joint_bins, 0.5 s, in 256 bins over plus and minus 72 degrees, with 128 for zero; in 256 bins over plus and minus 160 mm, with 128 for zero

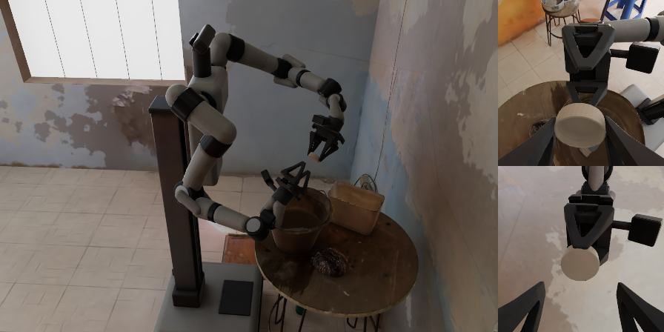R joints 33 10 33 -125 -40 -75 1, 382 -207 379, 58 60 54, -32 -44 84, 60. L joints -60 17 -53 -96 23 22 -77, 415 -171 411, -46 -60 -66, -80 60 0, 40. Torso joints 709. Base. Camera 304 -1325 1150, -7 82 -56, 100 9 0

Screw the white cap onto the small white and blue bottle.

126 125 120 122 128 137 121 168 128 128 128 128 128 128 128 86 128 128 128 128
